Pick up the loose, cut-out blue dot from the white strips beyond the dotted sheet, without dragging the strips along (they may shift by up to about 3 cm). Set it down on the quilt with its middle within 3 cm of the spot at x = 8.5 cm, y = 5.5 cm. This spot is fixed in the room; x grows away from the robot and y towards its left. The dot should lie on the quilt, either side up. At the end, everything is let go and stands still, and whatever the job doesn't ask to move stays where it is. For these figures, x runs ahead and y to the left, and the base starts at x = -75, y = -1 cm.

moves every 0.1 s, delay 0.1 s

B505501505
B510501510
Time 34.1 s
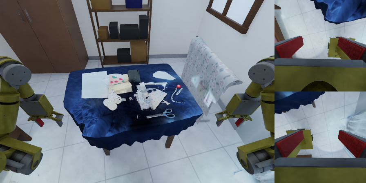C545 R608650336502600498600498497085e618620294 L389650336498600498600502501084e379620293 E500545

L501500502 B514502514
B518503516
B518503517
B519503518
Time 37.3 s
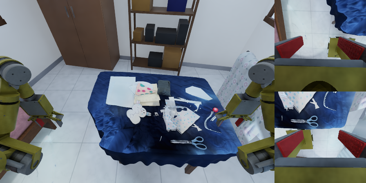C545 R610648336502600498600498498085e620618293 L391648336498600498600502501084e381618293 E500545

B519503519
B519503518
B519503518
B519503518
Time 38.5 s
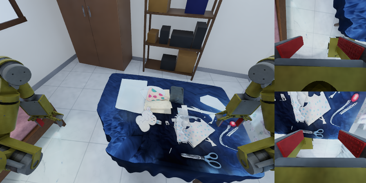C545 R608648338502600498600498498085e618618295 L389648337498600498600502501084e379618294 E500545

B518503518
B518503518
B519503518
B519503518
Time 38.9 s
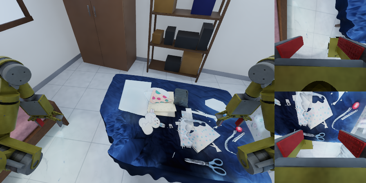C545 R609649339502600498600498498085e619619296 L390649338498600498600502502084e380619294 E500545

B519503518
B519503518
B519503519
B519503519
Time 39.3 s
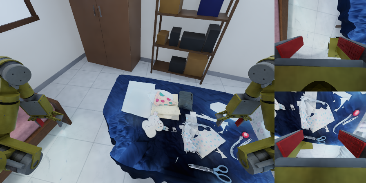C544 R611647341502600498600498500085e621617298 L392647336498600498600502503084e382617293 E500545

B519503519
B519503518
B519503518
B514502513
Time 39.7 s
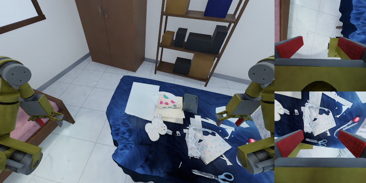C545 R610644340502600498600498498085e620614296 L391644339498600498600502501084e381614296 E500545

B509501508
hold
hold
hold
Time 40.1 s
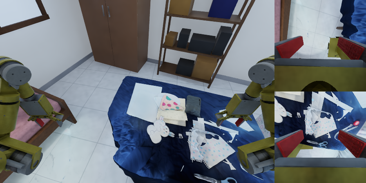C544 R610649337502600498600498498085e619619294 L391649336498600498600502501084e381619293 E500545

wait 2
R499501503500502500500e499500500
R497504510501509502500e496500501
R495508519502518503500e491501502
R494512528502525504500e486500503
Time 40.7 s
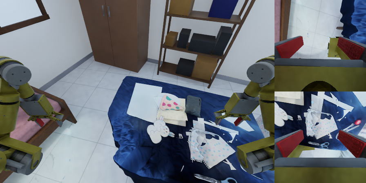C544 R609650341500600499599500484085e617619294 L391649336498600498600502501084e381619293 E500545

R494516535502531505500e483500504
R496520539502536505500e480500505
R498526540501539504500e476499505
R499531539501540503500e475498505
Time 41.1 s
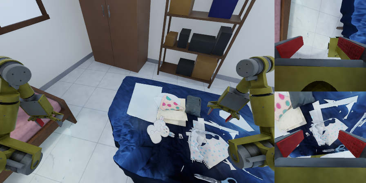C544 R607659358494600504576507435085e609618296 L391649336498600498600502501084e381619293 E500545

R501536535499541502500e473497505
R502541528498539501500e472496505
R500543521498535499500e472496503
R496546516497533498500e471495503
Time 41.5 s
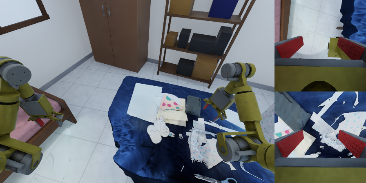C544 R609676371497600507525507404085e598617297 L391649336498600498600502501084e381619293 E500545

R492545511497528498500e472493503
R488542506498523497500e474494502
R484539502498520497500e476494501
R482534500498515498500e480494501
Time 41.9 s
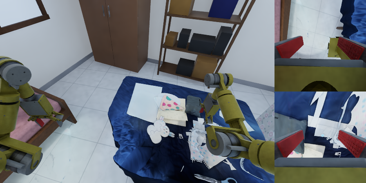C544 R605694375504600504487504401085e588615298 L391649336498600498600502501084e381619293 E500545

R483526500499511498500e484495500
R486519499500507499500e488497499
R490511499500504499500e492498499
R496504499e497499500
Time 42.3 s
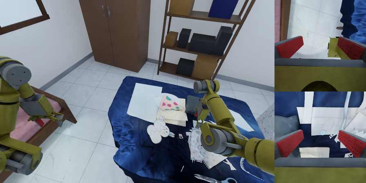C544 R600703375506600502475504403085e582613298 L391649336498600498600502501084e381619293 E500545

hold
hold
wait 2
R500500500500500500460
R499500500500500500460
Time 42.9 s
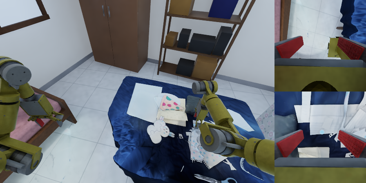C544 R599703375506600502475504403076e582613298 L391649336498600498600502501084e381619293 E500545

R499501500500500501460
R500502499500500501465e510505499
R500502499500500501485e511507498
R502503498
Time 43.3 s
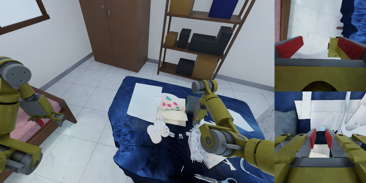C544 R598703375505600503475504403019e583613298 L391649336498600498600502501084e381619293 E500545

R500502499
R499502499
R499502499e510504499
R499502499e513505499
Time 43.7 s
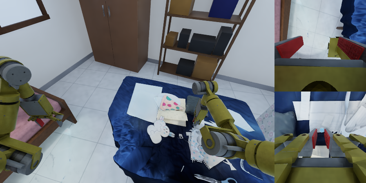C544 R597703375504600503475504403019e585615297 L391649336498600498600502501084e381619293 E500545

R502503499
R500502499499500501500
hold
R500502500
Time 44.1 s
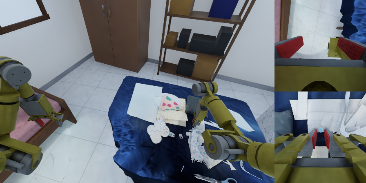C544 R598705374504600501475502403019e588616297 L391649336498600498600502501084e381619293 E500545

R500503500e510505498
R500502499e512506497
R502501501
hold
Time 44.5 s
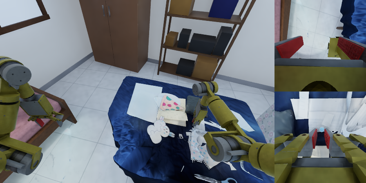C544 R598705375504600502475503403019e591616297 L391649336498600498600502501084e381619293 E500545

R500501500
R500502500e508504498
Re510504498
R502502499
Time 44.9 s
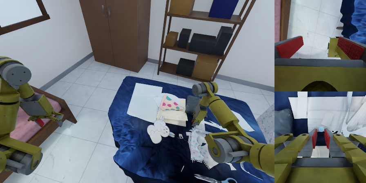C544 R598706375504600502475503403019e592617297 L391649336498600498600502501084e381619293 E500545

R500502499
R499502500
R499502500
R499502500e512503499
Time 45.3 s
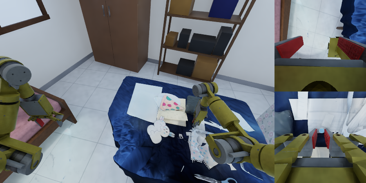C544 R598706375504600502475503403019e593617297 L391649336498600498600502501084e381619293 E500545

R499502500e513504499
R501503499
R500502500
R499502499
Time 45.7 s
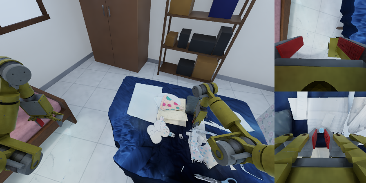C544 R598707375504600502475503403019e595618297 L391649336498600498600502501084e381619293 E500545

R499502499
R499503499e510503499
R499503499e511503499
R500500500
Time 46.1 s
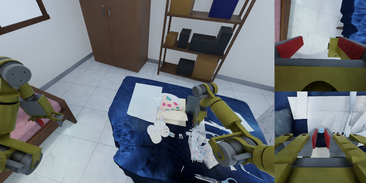C544 R598707375504600502475503403020e597618297 L391649336498600498600502501084e381619293 E500545

R500500500
hold
R500501499
R499501499
R499502499
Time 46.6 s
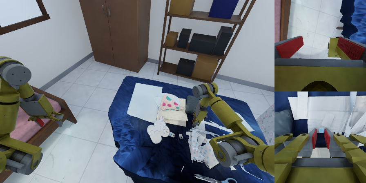C544 R598707375504600502475503403020e597617297 L391649336498600498600502501084e381619293 E500545

hold
hold
hold
hold
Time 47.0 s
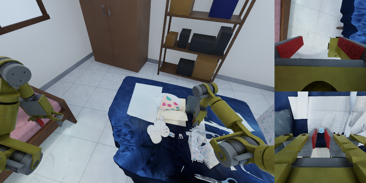C544 R598707375504600502475503403020e598616299 L391649336498600498600502501084e381619293 E500545

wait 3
R500500499498500501500
R499501499496500501500
R500501500496500501500
R500501500497500501500
hold
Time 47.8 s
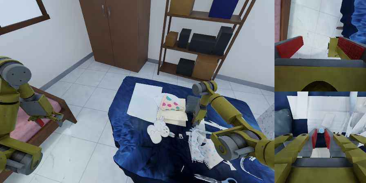C544 R598707375503600497475498403020e598613302 L391649336498600498600502501084e381619293 E500545

hold
hold
hold
R500500499501500498500
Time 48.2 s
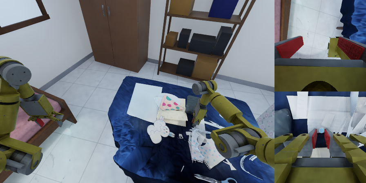C544 R598707375503600497475498403020e598612302 L391649336498600498600502501084e381619293 E500545

R500499499503500497500
R499501498
hold
hold
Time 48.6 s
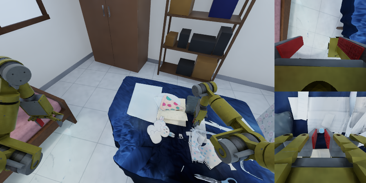C544 R599707375505600500475501403020e598615300 L391649336498600498600502501084e381619293 E500545

hold
hold
hold
R500500500500500500495
R500500500500500500495
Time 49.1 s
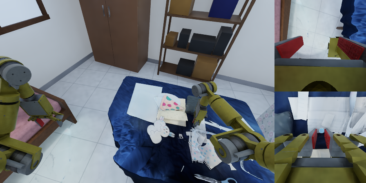C544 R599707375505600500475501403020e598615300 L391649336498600498600502501084e381619293 E500545

R500500500500500500495
R500500499500500500495
R500500500500500500495
R499501500500500500495
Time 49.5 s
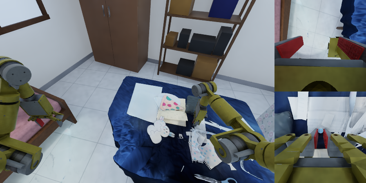C544 R599707375505600499475501403013e598615300 L391649336498600498600502501084e381619293 E500545

R499500500500500500495
R500500500500500500495
R500500500500500500495
R500500500500500500508
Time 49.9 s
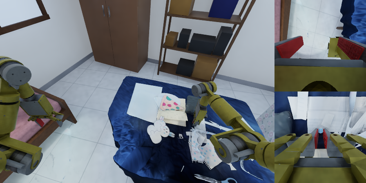C544 R599707375505600499475501403013e598615300 L391649336498600498600502501084e381619293 E500545

hold
hold
hold
R500494500
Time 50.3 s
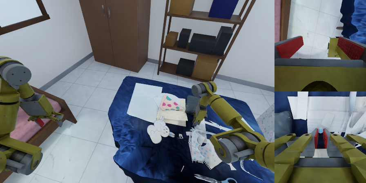C544 R599707375505600499475501403013e598615300 L391649336498600498600502501084e381619293 E500545

R500488500
R496478496
R493470491
R488468487
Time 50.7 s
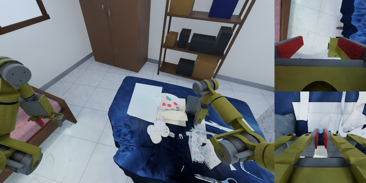C544 R598698372505600499475500403013e597616298 L391649336498600498600502501084e381619293 E500545

R485469483
R485477486e500509492
R487485488e505507494
R496493493
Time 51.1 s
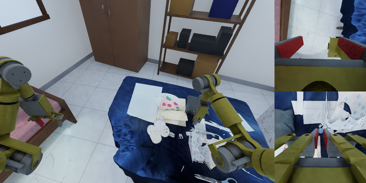C544 R591688366505600499475500403013e595620295 L391649336498600498600502501084e381619293 E500545

R499498499
hold
hold
R483512500e491502498
R444537498500500501500e472505492
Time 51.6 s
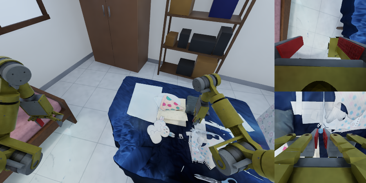C544 R590689366505600500474501403013e592621294 L391649336498600498600502501084e381619293 E500545

R413552492501500503500e458506488
R425541488500499503500e465504488
R466517492e485501495
R493504497
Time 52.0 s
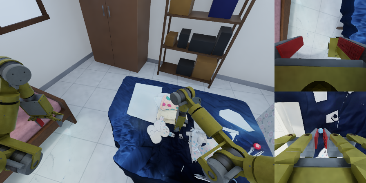C544 R561705362501600499475499403013e583622291 L391649336498600498600502501084e381619293 E500545

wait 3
R500501500
R500502500
R500503500e513502502
R500502500e517502503
R503502501
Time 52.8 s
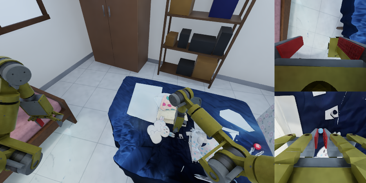C544 R561706362502600499475499403013e584622292 L391649336498600498600502501084e381619293 E500545

R501502501
hold
R500502500e514501503
Re517500504
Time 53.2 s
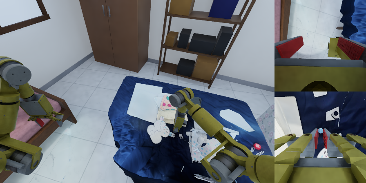C544 R561707362501600499475499403013e587622292 L391649336498600498600502501084e381619293 E500545

R503501500
R500500500
R500500500
hold
